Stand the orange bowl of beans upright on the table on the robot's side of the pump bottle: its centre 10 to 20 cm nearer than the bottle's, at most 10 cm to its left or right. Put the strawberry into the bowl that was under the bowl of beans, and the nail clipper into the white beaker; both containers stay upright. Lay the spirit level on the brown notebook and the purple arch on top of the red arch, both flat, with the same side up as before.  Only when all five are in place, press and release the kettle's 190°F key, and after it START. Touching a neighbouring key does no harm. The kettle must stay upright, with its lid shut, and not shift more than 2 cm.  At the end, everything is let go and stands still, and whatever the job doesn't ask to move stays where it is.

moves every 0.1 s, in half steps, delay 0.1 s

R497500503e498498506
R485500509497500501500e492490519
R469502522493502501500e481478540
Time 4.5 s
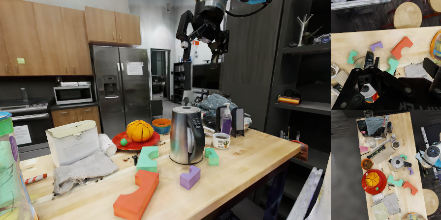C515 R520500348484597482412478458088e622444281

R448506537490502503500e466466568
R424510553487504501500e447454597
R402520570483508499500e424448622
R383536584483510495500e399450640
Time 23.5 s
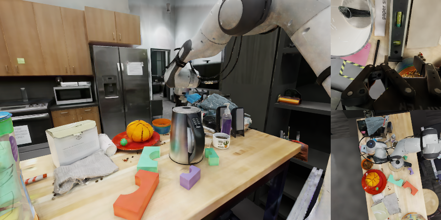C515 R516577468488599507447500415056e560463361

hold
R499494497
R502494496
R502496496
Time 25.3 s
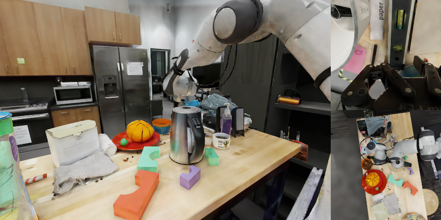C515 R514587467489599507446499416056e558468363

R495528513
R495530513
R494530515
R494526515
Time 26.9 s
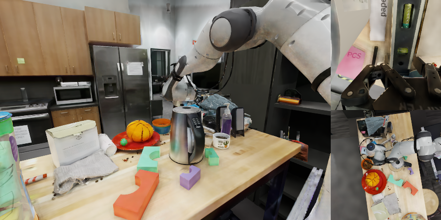C515 R514593469488599507447500415056e556472366

R500486500
R501488498
R502490496
R500490494
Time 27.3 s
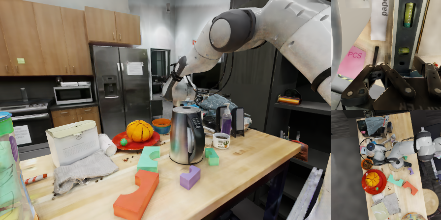C515 R513593469488599508447500415056e556472366

R500492494
R500492494
R503494493
R503496493
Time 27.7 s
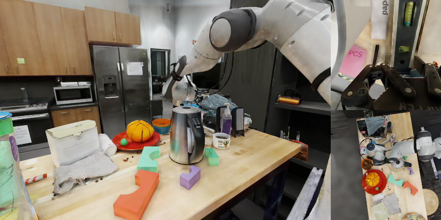C515 R513593470488599508447500415056e556472366

R504498491
R504500491
R504502491
R503502493
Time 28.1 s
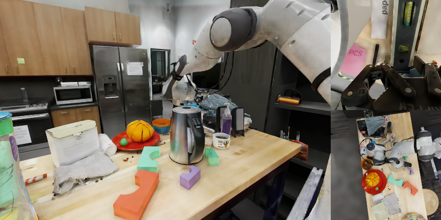C515 R513592469488599508447500415056e557472366

R502500494
hold
hold
R500500500501500498460
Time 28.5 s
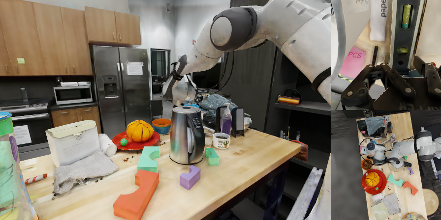C515 R514592469488599507447500415056e557471366

R500500500501500498460
R500500500501500498460
R502500501501500498460
R502500501501500498460
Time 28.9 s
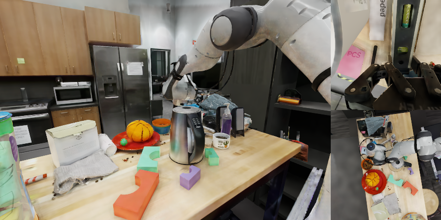C515 R513592468488599507447500415042e557471366

R502500501501500498460
R502482501501500498460
R501464503
R502446501
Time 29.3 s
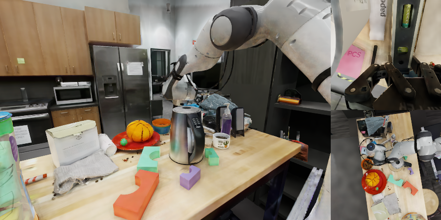C515 R513592468489599507448500415042e557471365

R501434503
R509432493
R515438485497502501490
R522454468497502503490
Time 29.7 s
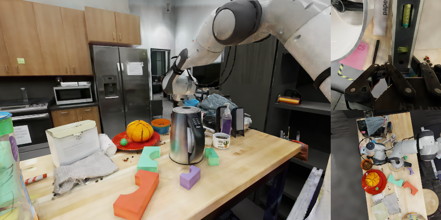C515 R514585469489599508449501414042e558468364

R527466455495502502490
R522474436494500504490
R516476420491500505490
R500490409491500507490
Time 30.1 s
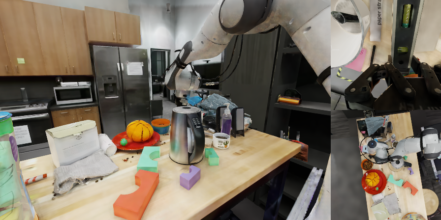C515 R517579463488599505448498415042e561461359

R489502405490500509490
R484528429494500508490
R485550457497502507490
R488552487501502507490
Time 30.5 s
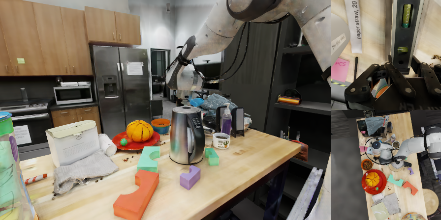C515 R517581449487599498449492415042e563457355

R491546505504502506490
R491530518506502507490
R489518521506502507490
R488510523506502507490
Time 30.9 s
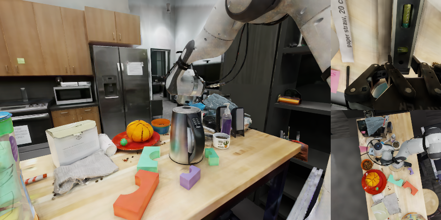C515 R517586446487599497448491415042e562457355

R486506523506502507490
R486506523506502507490
R490506520
R494506515
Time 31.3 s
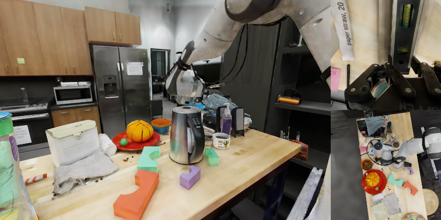C515 R516587447484599499448491415042e562458356

R495504511
R494502508
R495498507
R496498505
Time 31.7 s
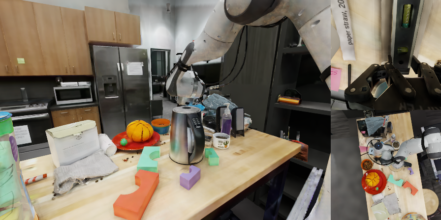C515 R516588448484599500448491415042e562458356

hold
hold
hold
hold
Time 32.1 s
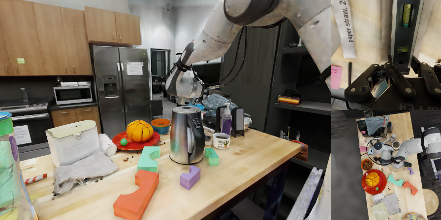C515 R516587449483599501448492415042e562459357

hold
R501500498498500499514
R501498498498500499513
R501498498498500499513
R502500496498500499508
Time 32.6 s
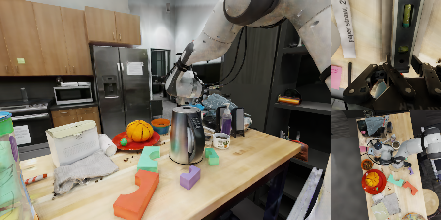C515 R515588449483599501448492415048e562459357

R506484496
R508468497
R510442502496502498500
R512418507496506498500
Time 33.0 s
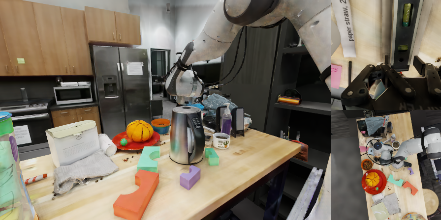C515 R515587449483599500448491415056e562459357

R500400537491522496470
R487394564484538496470
R470400594478552495473
R459414615476562495483
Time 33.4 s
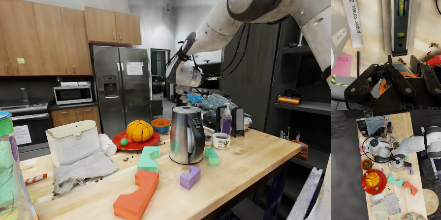C515 R514575453482598497442487419043e564457356

R457446621476560495492
R453474619478556495500
R456518590483542495500
R460548566489532495500
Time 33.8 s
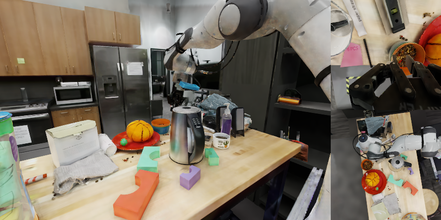C515 R509560469478597490421476443025e562466365

R471550540493520495500
R478534523495512496500
R488514514497508497500
R494498510499508497500
